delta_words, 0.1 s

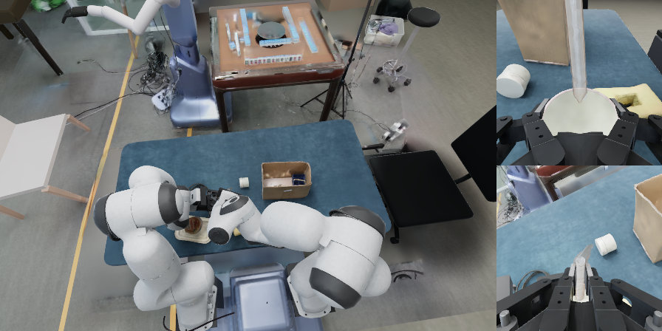R -120 1018 448, -1 67 74, 94 27 -23, 11. L -140 1156 454, 86 49 11, 13 0 -99, 67. Camera 1233, -2 86 50, 100 3 0

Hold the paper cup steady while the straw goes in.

R left 1 down 22 cw 1 close 1
